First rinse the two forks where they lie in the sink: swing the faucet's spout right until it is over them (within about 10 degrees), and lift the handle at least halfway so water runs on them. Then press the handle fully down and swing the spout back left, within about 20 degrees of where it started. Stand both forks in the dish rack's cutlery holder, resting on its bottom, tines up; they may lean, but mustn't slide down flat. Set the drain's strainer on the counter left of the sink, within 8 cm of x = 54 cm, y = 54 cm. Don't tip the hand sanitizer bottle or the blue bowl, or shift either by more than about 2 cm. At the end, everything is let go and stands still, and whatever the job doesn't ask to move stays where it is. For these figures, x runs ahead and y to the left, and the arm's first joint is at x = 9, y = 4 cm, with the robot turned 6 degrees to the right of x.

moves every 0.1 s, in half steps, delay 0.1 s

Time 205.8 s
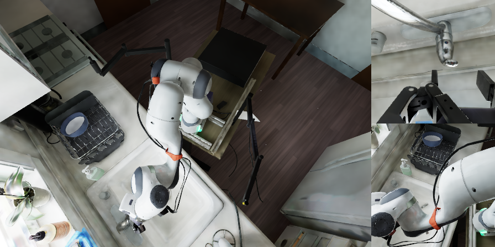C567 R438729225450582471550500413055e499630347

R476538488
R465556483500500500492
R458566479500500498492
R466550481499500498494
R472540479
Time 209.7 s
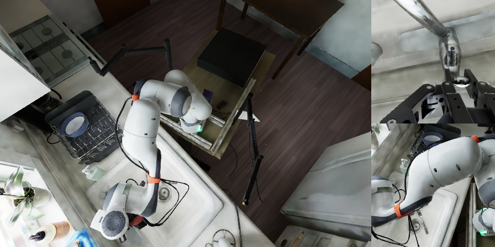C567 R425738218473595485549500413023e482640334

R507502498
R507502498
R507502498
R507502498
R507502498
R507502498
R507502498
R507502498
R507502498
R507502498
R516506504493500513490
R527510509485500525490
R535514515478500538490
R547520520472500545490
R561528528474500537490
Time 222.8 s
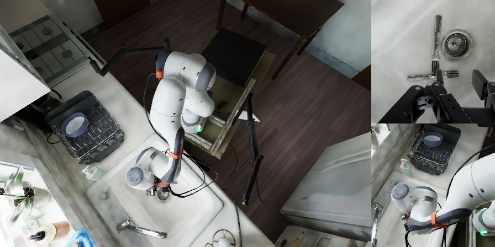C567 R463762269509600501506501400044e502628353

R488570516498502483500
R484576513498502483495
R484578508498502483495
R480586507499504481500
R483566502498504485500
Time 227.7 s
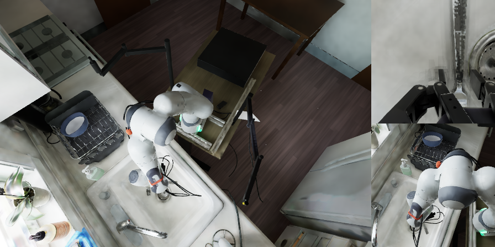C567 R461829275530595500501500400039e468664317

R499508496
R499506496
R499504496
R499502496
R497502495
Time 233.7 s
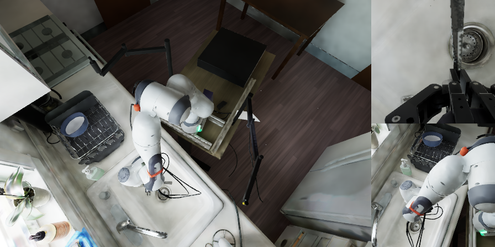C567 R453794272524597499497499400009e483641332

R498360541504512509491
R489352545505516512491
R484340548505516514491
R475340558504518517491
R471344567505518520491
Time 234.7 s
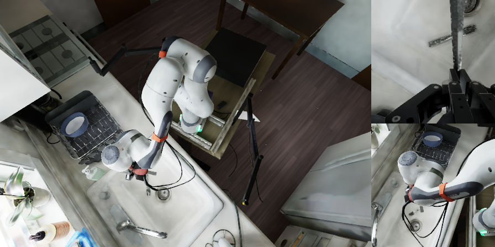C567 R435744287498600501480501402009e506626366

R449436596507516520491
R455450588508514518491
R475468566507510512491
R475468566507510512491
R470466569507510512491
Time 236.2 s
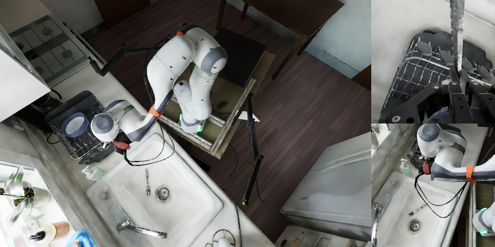C567 R405722322468593516461503408009e518626378

R456472553502508515491
R449472555504508516491
R439470563504510517491
R452476550503508513491
R449480549503508513491
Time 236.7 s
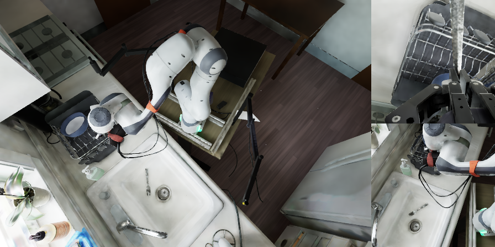C567 R395717333461589522456503410009e519627378

R444480552504508516491
R432480559506508516491
R445488546505508512491
R441490547505508512491
R434490547505508514491
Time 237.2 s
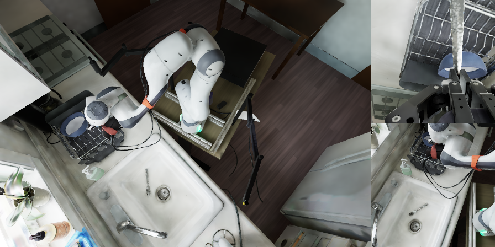C567 R386713343454585527452502412009e518626377

R426488556506508516491
R439492545505506512491
R437494546505506512491
R432494549505508512491
R424492557507508514491
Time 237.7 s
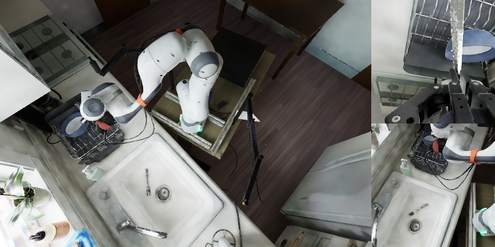C567 R376710352449579533448502414009e514626375

R437496546503506511491
R435498546503506511491
R430498548505506512491
R422496557507508512491
R435498544506506510491
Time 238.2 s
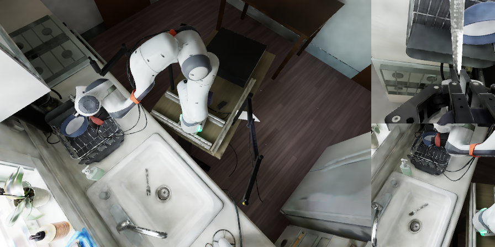C567 R365709362444573539444502417009e507626373

R433500545505506512491
R428498548505506512491
R420496556507508514491
R433498545505506512491
R431500547505506512491
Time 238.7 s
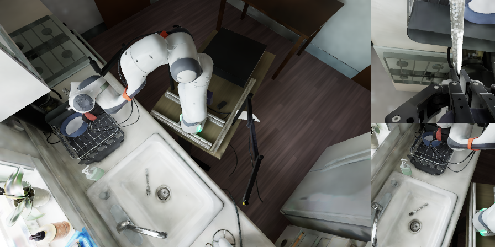C567 R354708372442567545440502420009e499627371

R426498549505506512491
R420496556507506514491
R433498545503504511491
R431504547504504509491
R428508550504502509491
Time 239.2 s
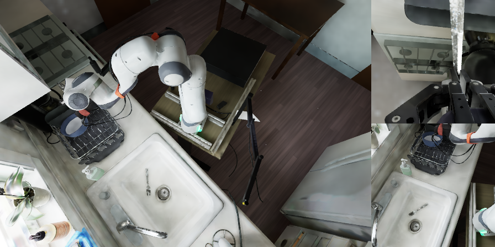C567 R343708382439561551437502422009e490629369

R424508555504502509491
R434508547502502509491
R440512543500502506491
R448512534
R453512531
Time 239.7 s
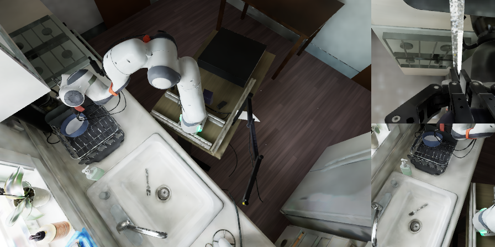C567 R333710391438558554435501424009e481632368

R458510529
R465508524
R470506519
R473506516
R475504516
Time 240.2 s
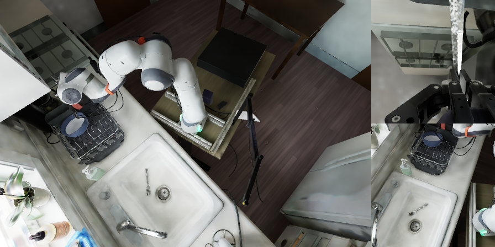C567 R328712396438557554435501424009e475634368

R475504516
R475504516
R481502512
R484502508
R489500503
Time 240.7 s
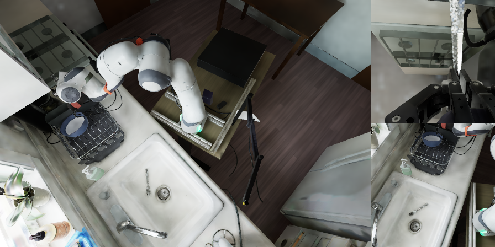C567 R325713398438557554434501425009e473635368

R491498504
R491498502
R491496502
R493498502
R495500503
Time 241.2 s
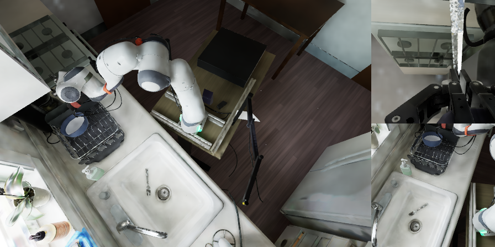C567 R324713398438557554435500424009e472636368

hold
hold
hold
hold
hold
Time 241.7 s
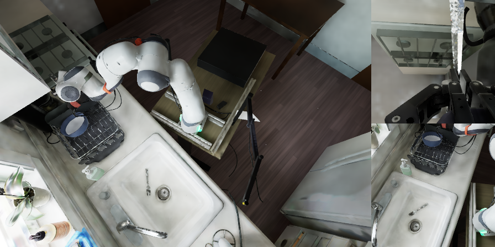C567 R324713399437557553435500424009e472636369

R503518497
R505538495
R506556493
R508568492
R510578492
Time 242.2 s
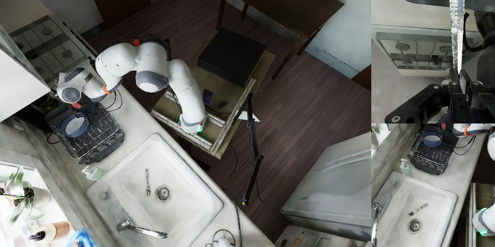C567 R324718398438558553436501423009e470637368

R513584491
R513580491
R513572491
R512558493
R510538492
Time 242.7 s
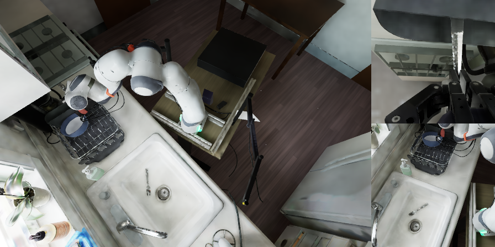C567 R324733397438558553436502423009e464641367

R510530494
R509524496
R507522496
R507520496
R507520496
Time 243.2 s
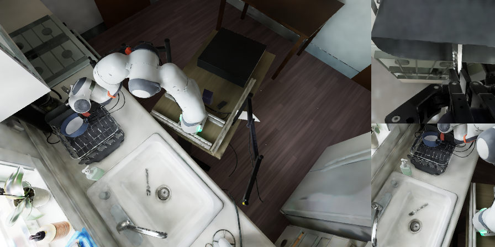C567 R325739397438558553436502423009e462643366

R505518495
R505518495
R505514497
R503508497
R503502497
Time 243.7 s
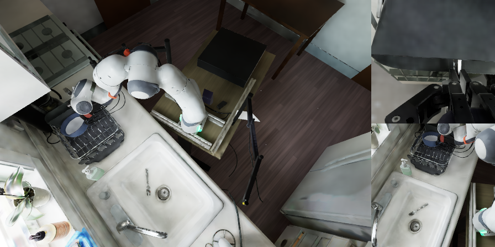C567 R325743397439558553436502424009e460644365

R503498497
R503498497
R503498497
R503500497
R505500497
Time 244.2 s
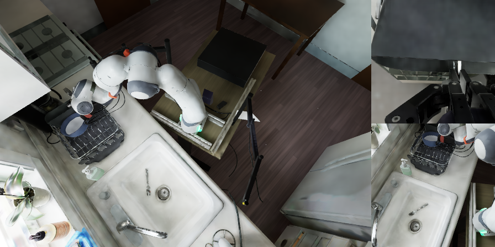C567 R325743397438557553436501423009e460644365

R504500499
R504500499
R504500501
R504500501
R504500501
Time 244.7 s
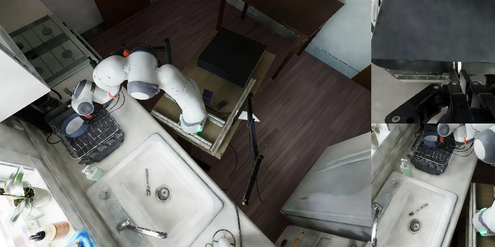C567 R325743396437557553435500424009e460644365

R504500499
R504500499
R504500499
R504500499
R504500499
R504500499
R504500499
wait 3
R500498500500500500514
R500496500500500500512
R509482490500500500522
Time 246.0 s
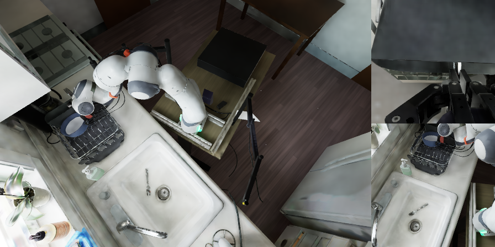C567 R326743396437557553435500424013e461643365

R517466482500500500514
R535442466500498500512
R554426456500498498506
R569430447502492492500
R580442444501486488500
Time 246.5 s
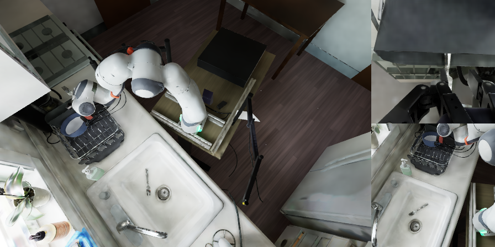C567 R330737390436557551437498422033e467639365

R584456445500484484500
R586468445499480481500
R583474440499478479500
R582476436497474479500
R559480453498480485500
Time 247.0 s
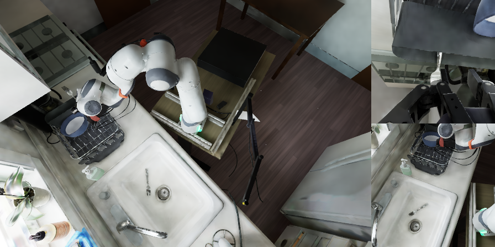C567 R344731379436564542447503415033e481632367

R559478453496478484500
R560480449496476484500
R567478440496474483500
R552478455497480487500
R555476452498478485500
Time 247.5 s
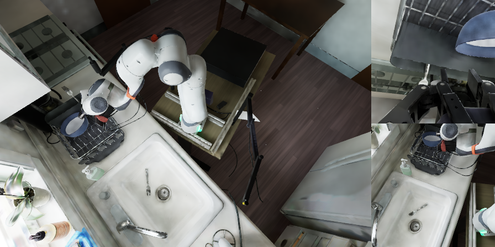C567 R355730369437571532459504409033e492628370

R558476449496476484500
R565476440496472483500
R550478455497478487500
R553478453497478487500
R558478451498476485500
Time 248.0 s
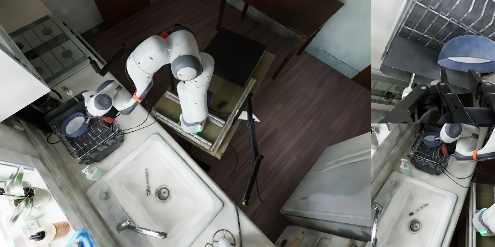C567 R366728359440577521473505404033e502626373

R564478442498472483500
R550480459499480487500
R553482462501478486500
R557484461502476484500
R564486450501472480500
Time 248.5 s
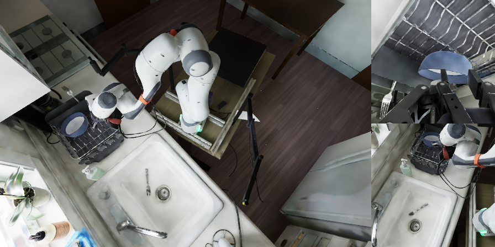C567 R377726348444582511487504401033e511626377

R550486463500480484500
R551488461502478484500
R554492458502474484500
R563494448503470480500
R547492462502478484500
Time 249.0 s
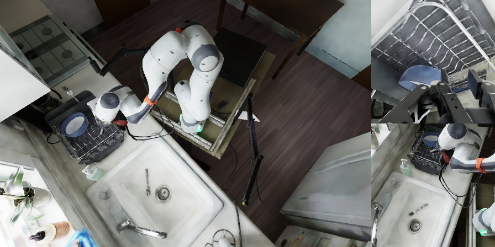C567 R388726338451587503503505400033e516627382

R547494460502476484500
R550498457502474484500
R556500448502470482500
R560504441505468481500
R561506437505466479500
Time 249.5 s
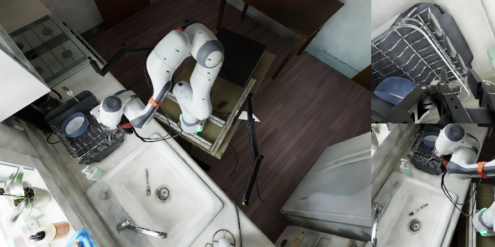C567 R399728328460591497520505402033e518628386

R558508440505468479500
R556512440507466479500
R554514439507466479500
R550516442507466481500
R548520440509466482500
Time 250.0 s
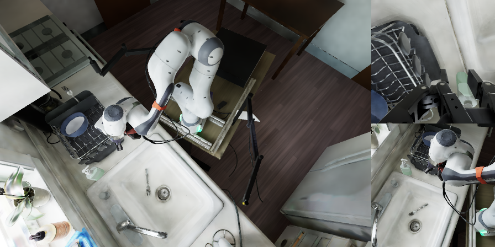C567 R412732315471596494540506408033e516628388

R546526439509466480500
R542528440511468480500
R538532437511466480500
R535532433513464481500
R526528436513466483500
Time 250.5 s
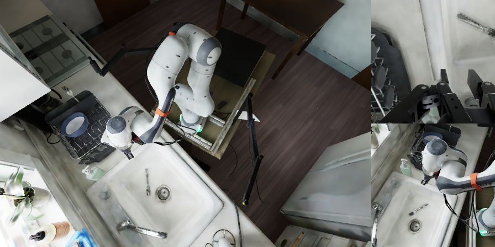C567 R424739305483598494559505419033e512627385

R525532434513466483500
R525538432515464483500
R518534438514468485500
R518540436514464485500
R517546434517462484500
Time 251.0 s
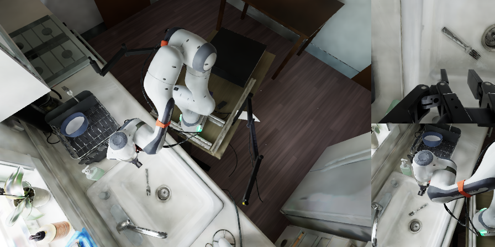C567 R433747295492600498575505434033e506626377

R511540441514468485500
R509548438516464487500
R510556436517460488500
R506546444515468489500
R504556443515464489500
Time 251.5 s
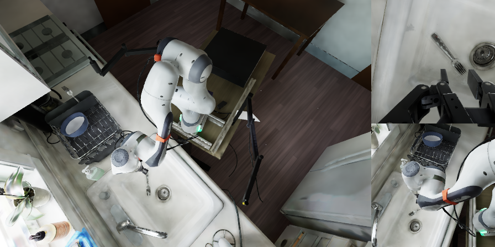C567 R439756288498600505588504453033e501627364

R502564443517460488500
R498552450515468489500
R496564450517466490500
R494574449516462492500
R493560455515468491500
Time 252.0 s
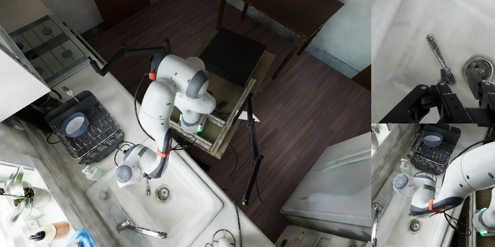C567 R442767282499599514596505473033e497630349

R491570452514466493500
R488578450514462493500
R487568453512466495500
R481578452512466495500
R477588451511464497500
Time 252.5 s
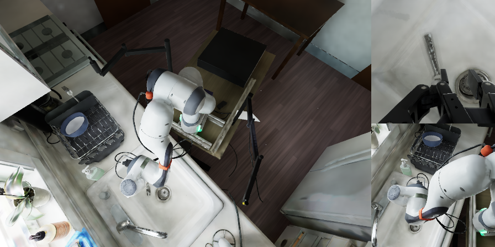C567 R444779279499597523600502494033e494636336

R475594451511464497500
R472602454509470498500
R470608455507474498500
R469606457505478497500
R470584462502484499500
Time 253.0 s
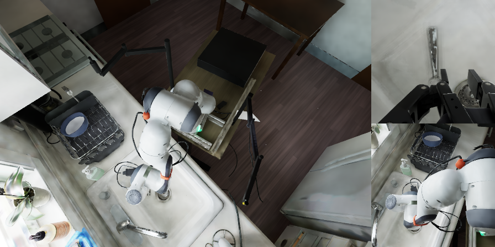C567 R442795276496595530599501511033e490645323

R470574464500490498500
R469564466499492498500
R471556468499494498500
R472552470
R476546471
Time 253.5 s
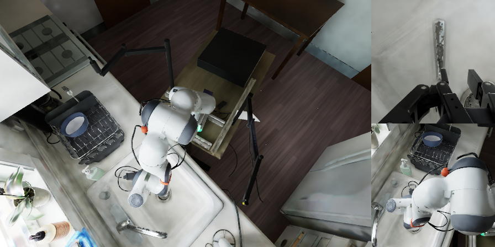C567 R440806274494595532599501516033e488653314

R478542472
R480538472
R482534473
R482534473
R482534473
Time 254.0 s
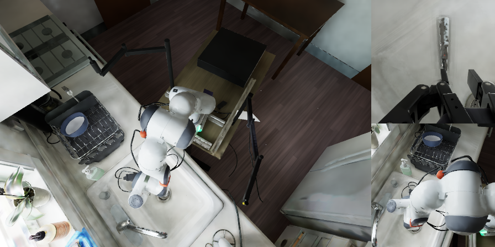C567 R438811274494594532599501516033e486657312

R484530473
R486524474
R488518474
R488516474495498497500
R489514477495498497500
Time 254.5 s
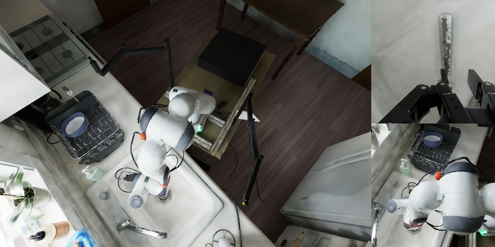C567 R438813273494595532599501516033e485659310

R490514481
R493510488
R498508493
R501502496
R505500497
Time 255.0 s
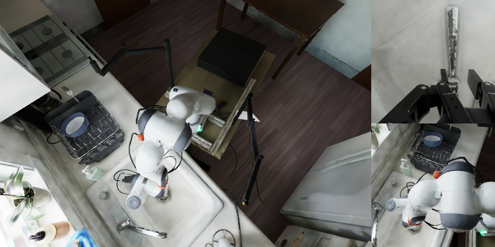C567 R436815271495595530599500517033e483661310

R504498499
R504496501
R501496502
R501496502
R501496502
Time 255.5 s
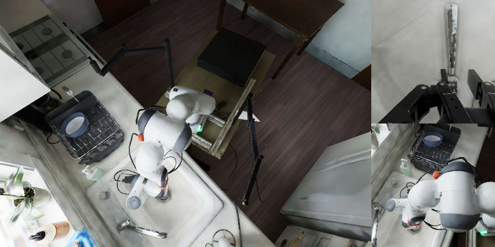C567 R436815270495595530599500517033e483661310

R501496502
R501496502
R501496502
R501496502
R501496502
R501496502
R501496502
R501496502
R501496502
R501496502
R501498504
R501498504
R499498504
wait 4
R501526504
R500552508
R497564512
